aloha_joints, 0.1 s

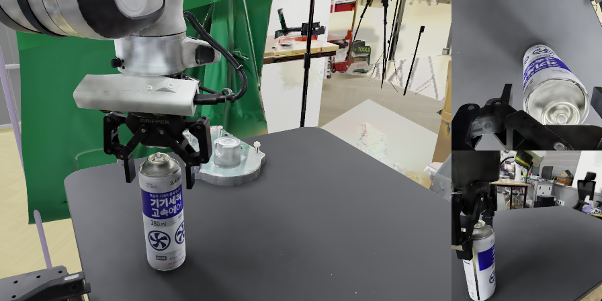R joints 14 -1 28 -152 3 151 -20, 312 286 141, 0 0 -100, -86 51 0, 85. Camera 220 -231 442, 31 84 -43, 94 -35 0
[0.251, -0.009, 0.493, -2.650, 0.053, 2.637, -0.355, 0.97]

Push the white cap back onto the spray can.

[0.259, -0.143, 0.494, -2.620, 0.146, 2.485, -0.420, 1.00]
